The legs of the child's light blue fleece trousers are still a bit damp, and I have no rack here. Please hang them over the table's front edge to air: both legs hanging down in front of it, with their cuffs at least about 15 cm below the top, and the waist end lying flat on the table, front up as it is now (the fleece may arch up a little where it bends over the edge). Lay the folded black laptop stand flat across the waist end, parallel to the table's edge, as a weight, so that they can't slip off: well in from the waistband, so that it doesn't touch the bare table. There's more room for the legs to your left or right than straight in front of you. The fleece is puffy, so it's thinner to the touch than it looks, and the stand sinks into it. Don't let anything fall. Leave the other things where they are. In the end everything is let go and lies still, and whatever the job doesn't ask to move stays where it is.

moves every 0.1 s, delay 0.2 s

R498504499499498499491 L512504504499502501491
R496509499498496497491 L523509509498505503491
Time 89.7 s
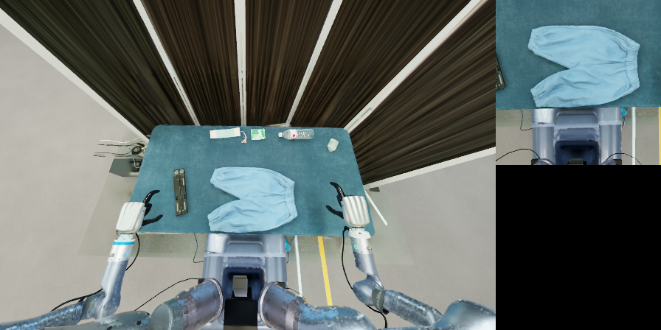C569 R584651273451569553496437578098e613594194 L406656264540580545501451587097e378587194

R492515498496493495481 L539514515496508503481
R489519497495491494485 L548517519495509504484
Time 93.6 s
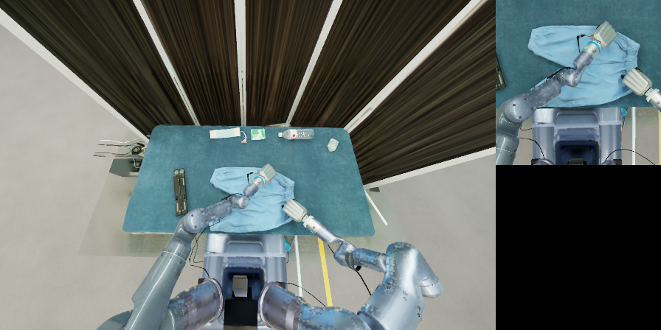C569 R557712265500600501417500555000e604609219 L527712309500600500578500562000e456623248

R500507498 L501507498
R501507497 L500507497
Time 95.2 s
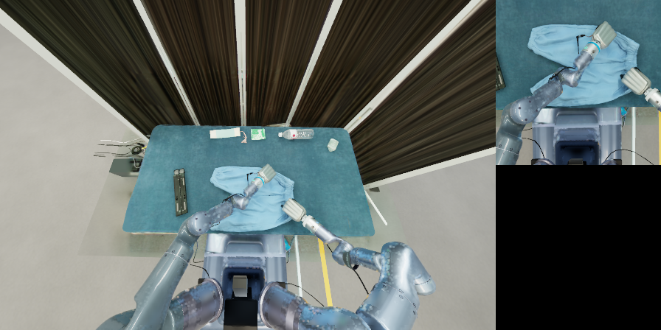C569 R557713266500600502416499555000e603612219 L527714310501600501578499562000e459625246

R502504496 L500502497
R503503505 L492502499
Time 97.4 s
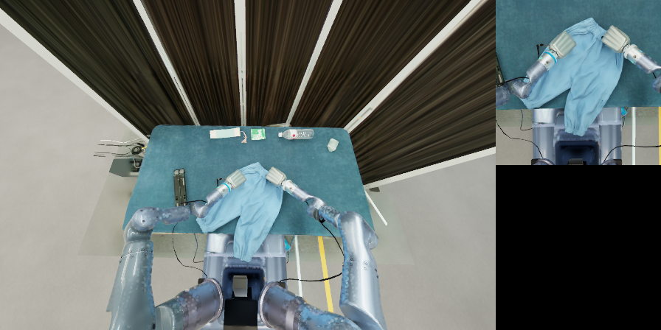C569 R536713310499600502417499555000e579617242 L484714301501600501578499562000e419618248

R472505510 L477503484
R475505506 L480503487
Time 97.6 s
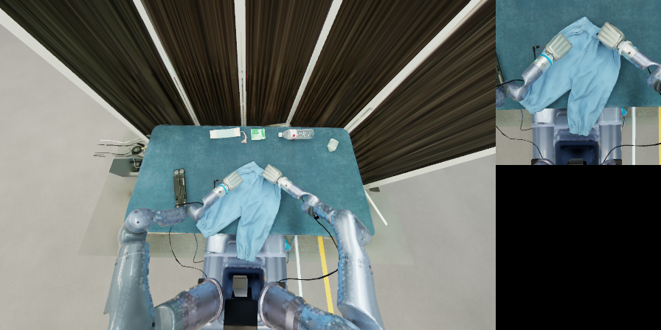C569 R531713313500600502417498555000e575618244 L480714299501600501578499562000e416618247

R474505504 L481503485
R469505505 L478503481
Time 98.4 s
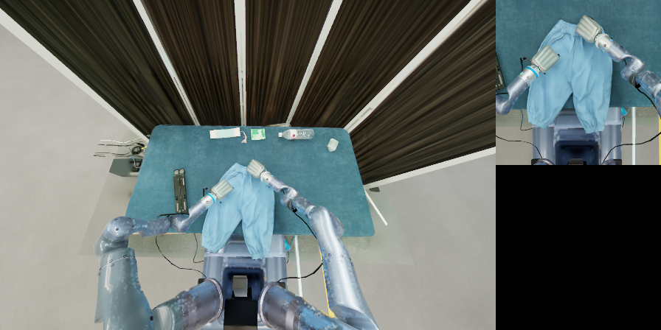C569 R509713320500600502417499555000e561621247 L466714287501600501578499562000e404616241

R473505482496500502500 L477503481
R475505479496500501500 L476503482
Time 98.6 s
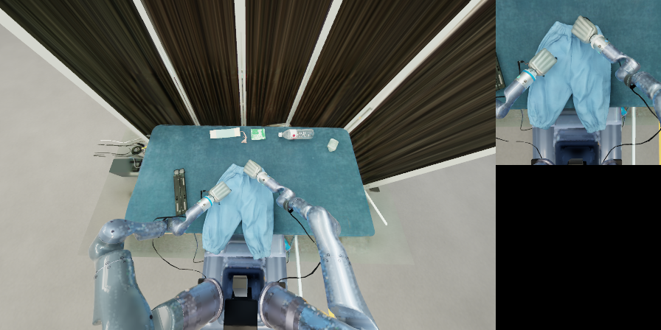C569 R504713319501600504416499555000e559622247 L463714284501600501579498562000e402615239

R473505474 L471503478
R476505475496501502500 L474503482
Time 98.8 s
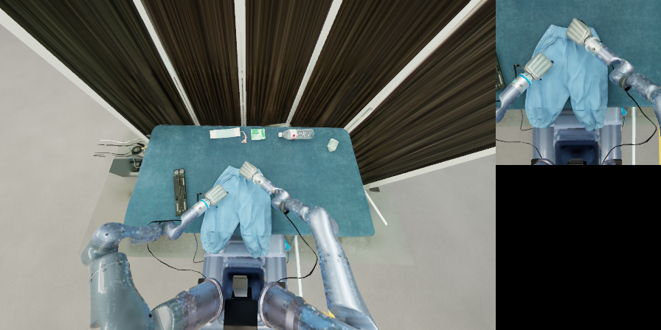C569 R499713317501600503416499555000e558623247 L459714280501600501579498562000e399614236

R477505477496501503500 L474503482
R477505477 L473502481
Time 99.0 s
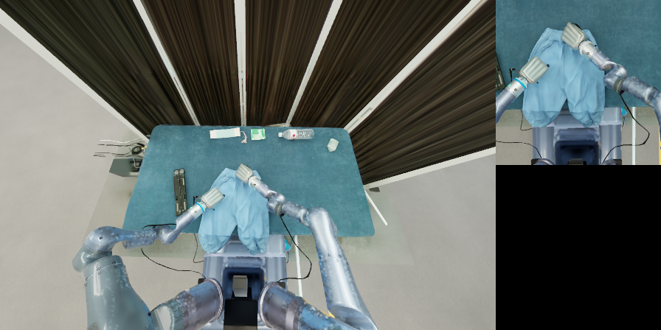C569 R494713313502600503416500554000e558624246 L454714277502600501579498562000e396614234

R476505476497500501500 L474503482
R485505483497500501500 L484503489
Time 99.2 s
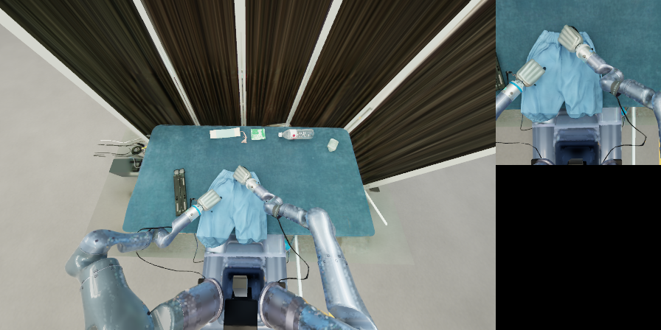C569 R490713310501600503417499555000e557625246 L450714273502600501579498562000e394613232

R488505484 L485503491
R488505484 L484502489
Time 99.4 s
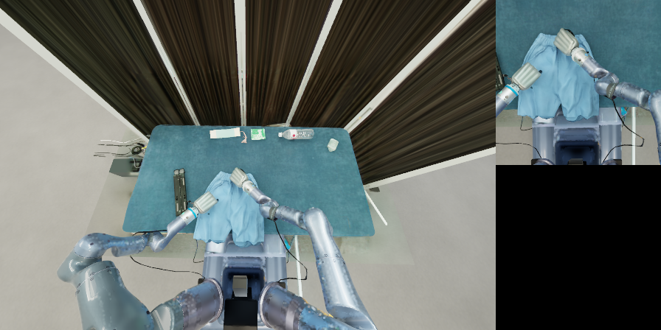C569 R487713307500600503417499556000e556625245 L447714271502600501579498562000e392612230

R487505484 L483503489
R489505486 L486503491
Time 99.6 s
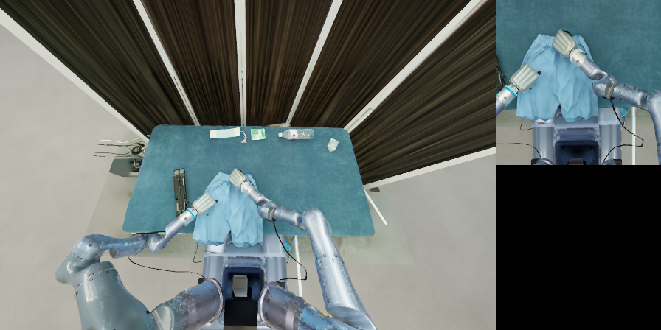C569 R485713306500600502417498556000e555626245 L445714269502600501579498562000e392612229

R491505487e491497502 L488503493
R492505488e492497502 L488503493
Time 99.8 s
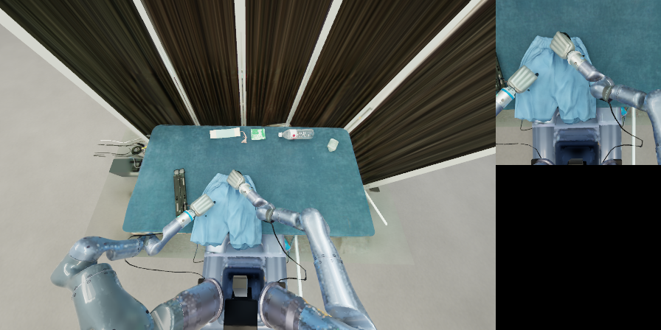C569 R483713304500600502417498556000e553626246 L443714268502600501579498562000e391611228

R493505488 L489502493
R493505488 L489502493
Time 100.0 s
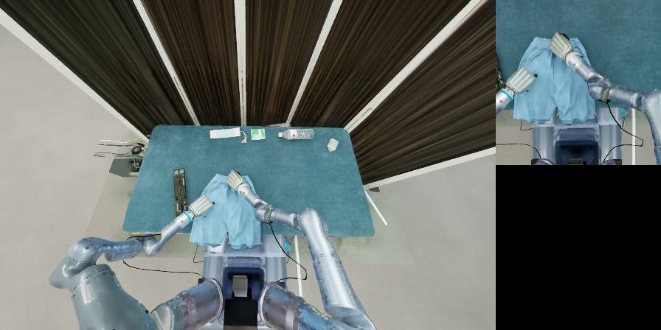C569 R481713303499600502417498556000e552625246 L441714267502600501579498562000e390611227

R493505488 L489503493
R495505490 L491503495
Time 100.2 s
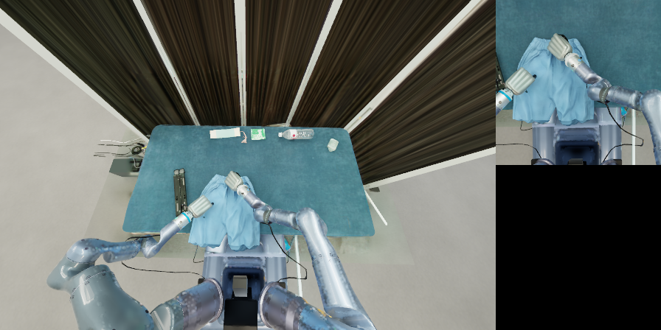C569 R480713303500600502417498556000e551625246 L440714266501600501579498562000e390611227

R497505491 L493502496
R498505492 L494502497
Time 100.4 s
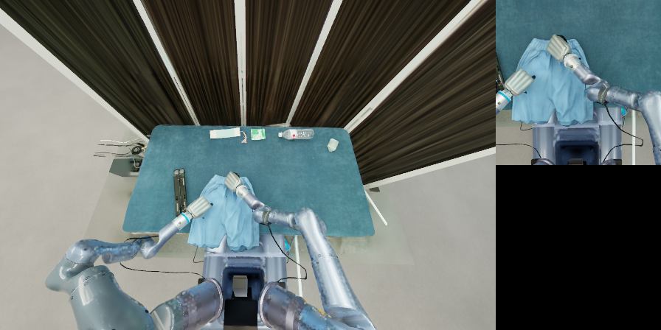C569 R479713302500600502417498556000e550625246 L439714265502600501579498562000e389611226

R498505492 L494502497
R498505493 L494502498
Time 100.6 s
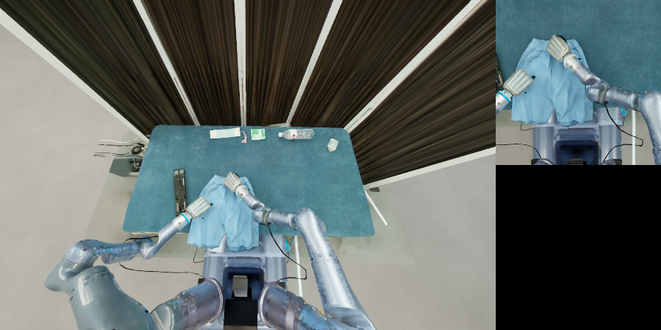C569 R479713302499600502417498556000e550625246 L439714265501600501579498562000e389611226

R498505493 L495502498
R499505493 L496502498
R499505493 L496502498
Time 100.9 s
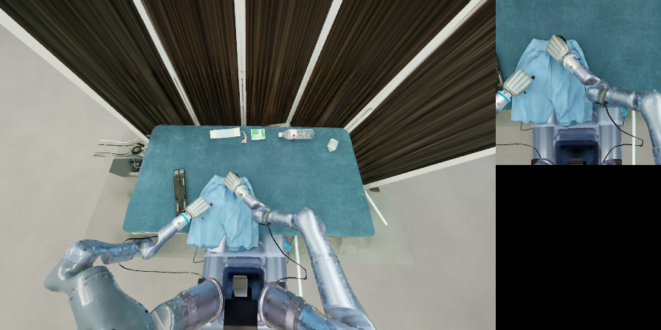C569 R479713301499600502417498556000e550625246 L439714265501600501578499562000e389611226

R499505493 L496502499
R499505493 L496502499
R499505493 L497502499
R499505493 L497502499
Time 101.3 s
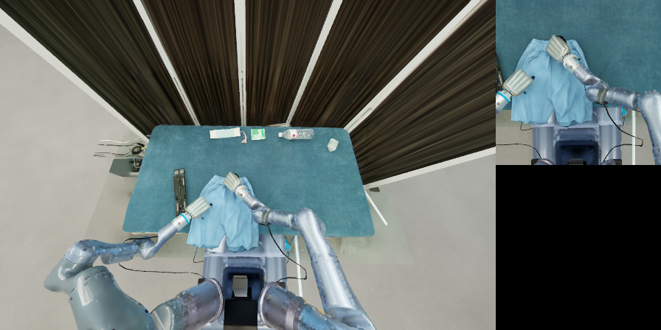C569 R479713301499600502417498556000e550625246 L439714265501600500578499562000e389611226

R499504493 L497502499
R499504493 L497502499
R499505494 L497502499
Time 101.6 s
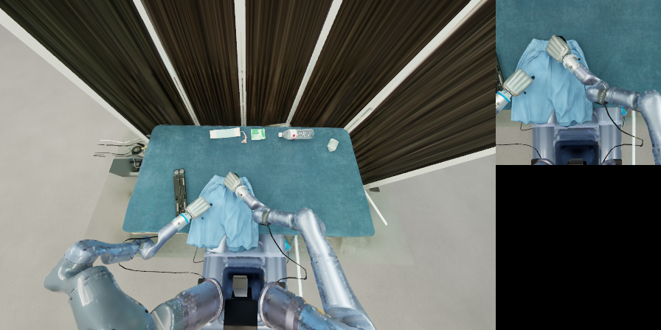C569 R479713301499600502417498556000e550625246 L439714265501600500578499562000e389611226

R499505494 L497502499
R499505494 L497502499
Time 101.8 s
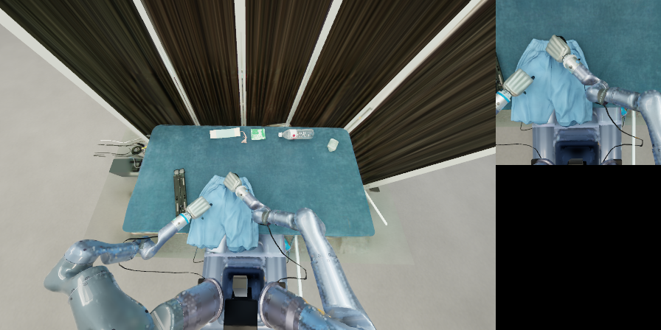C569 R479713301499600502417498556000e550625246 L439714265501600500579499562000e389611226

R499504494 L497502499
R499504486 L497502491
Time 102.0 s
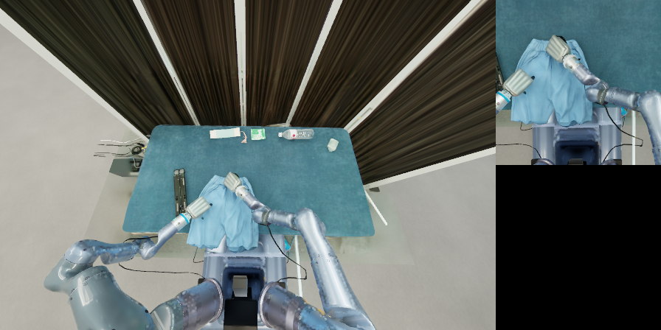C569 R479713301499600502417498556000e550625246 L438714265501600500579499562000e389611226

R499505478 L497502483
R499505468 L497502471
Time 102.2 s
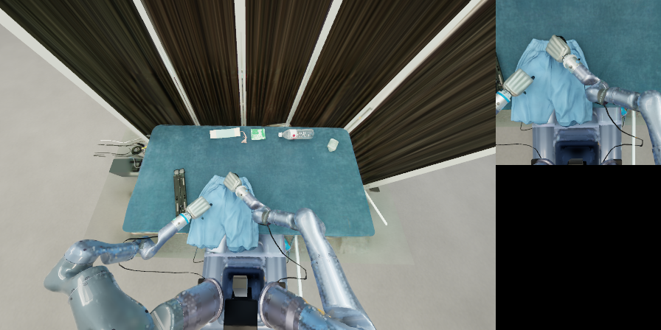C569 R478713301499600502417498556000e550625246 L438714265501600501579499562000e389611226

R500505462 L498502464
R501505474 L499502475
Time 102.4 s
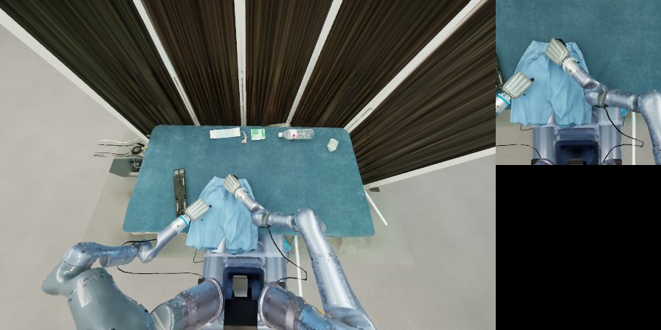C569 R478713297500600503417498555000e550625246 L438714261500600502578499562000e388611224

R501505477 L500502478
R502505475 L499502476
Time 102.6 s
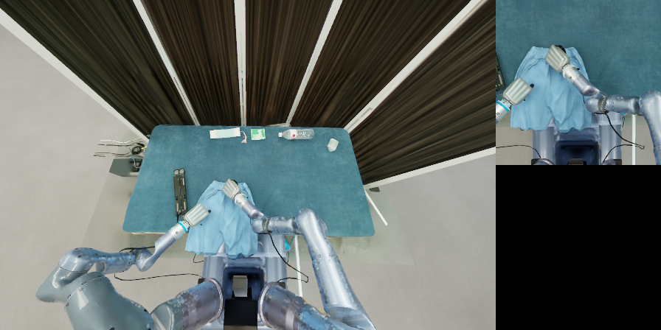C569 R477713291499600502417498555000e551626246 L437714255500600501578499562000e387612221

R501505474e498501500 L500503475
R501505482e496499501 L500502484
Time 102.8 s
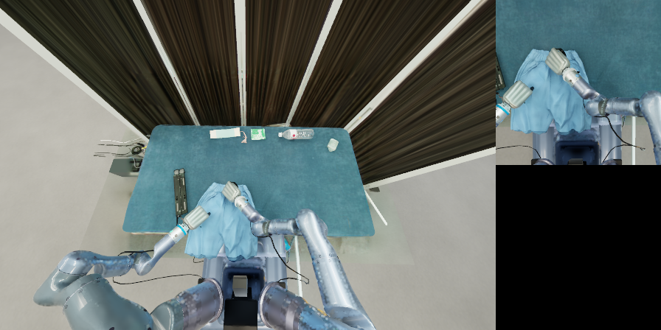C569 R477713287499600502417498555000e552626245 L437714252500600501578499562000e386612219

R501505484 L500502485
R501505484 L500502485
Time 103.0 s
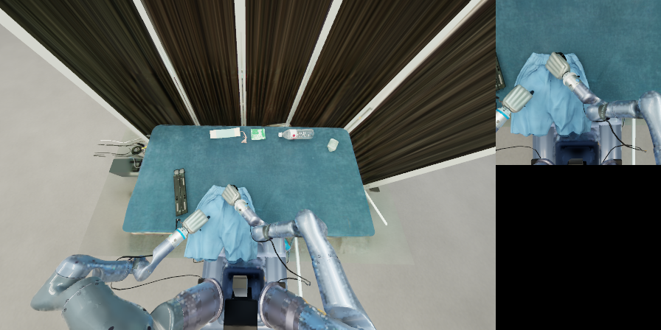C569 R478713284499600502417498556000e551626245 L437714248500600501578499562000e385612217

R501505486 L500503487
R502505488 L500503490
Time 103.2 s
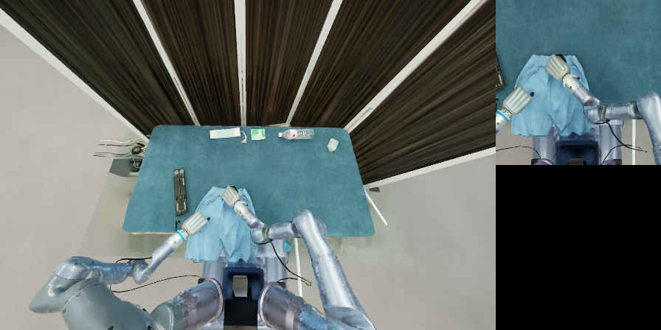C569 R477713282499600502417498555000e551626245 L437714246500600501578499562000e385613216

R502505489 L500502490
R501499491 L499497493
